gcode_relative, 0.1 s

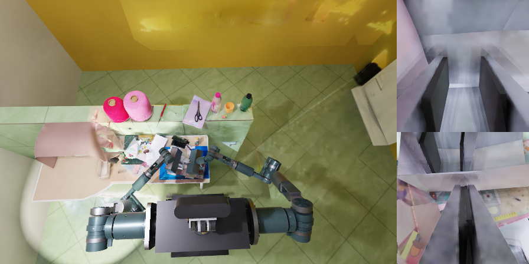R 359 79 51, 13 51 -85, 97 -24 1, 0. L 356 123 26, -7 -27 -96, 95 -30 2, 22. Camera 23 12 1379, 39 -2 -92, -4 -100 0

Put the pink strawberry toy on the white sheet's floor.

T1 G91 G1 X1.5 Y-0.7 Z1.0
T2 G91 G1 X0.0 Y0.0 Z0.0 A0.0 B0.0 C0.0 S20.6
